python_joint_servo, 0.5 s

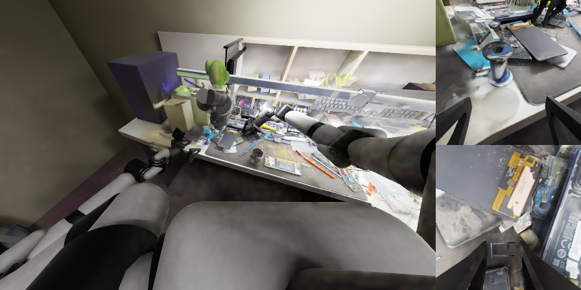R joints -44 27 -38 -66 1 7 -72, 611 -103 18, 0 60 -80, 100 0 1, 32. L joints 34 67 21 -141 48 13 -22, 465 168 56, 68 -66 -32, -70 -71 0, 73. Torso joints 697. Base. Camera 63 58 489, 69 -1 -72, 0 -100 2
right.servo_j([-0.776, 0.477, -0.657, -1.147, 0.018, 0.124, -1.260])
right.gripper.move(0.032)
left.servo_j([0.586, 1.172, 0.366, -2.467, 0.841, 0.234, -0.379])
left.gripper.move(0.073)
torso.move(0.697)
base.move(0.000, 0.000, 0.000)

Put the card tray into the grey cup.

right.servo_j([-0.775, 0.490, -0.681, -1.198, 0.036, 0.202, -1.223])
right.gripper.move(0.034)
left.gripper.move(0.074)
